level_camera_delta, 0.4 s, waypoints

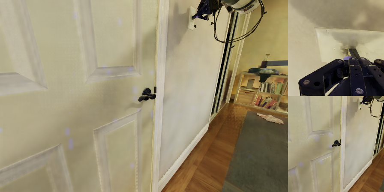R 325 -246 889, -50 30 81, -17 -95 25, 0. Camera 314, 0 31 95, 100 0 0

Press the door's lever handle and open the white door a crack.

R520508460496501499540
